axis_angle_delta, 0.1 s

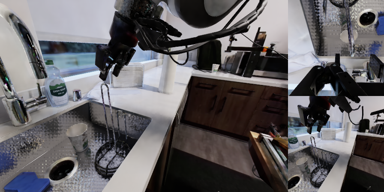R 685 212 213, 48 0 -88, -3 100 -2, 54. Camera 421 481 299, 42 -82 -39, -88 -47 4

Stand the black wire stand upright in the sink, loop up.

position: -1.9 0.0 4.0; rotation: 0.01 0.97 0.23 0.4; gripper: 5.5
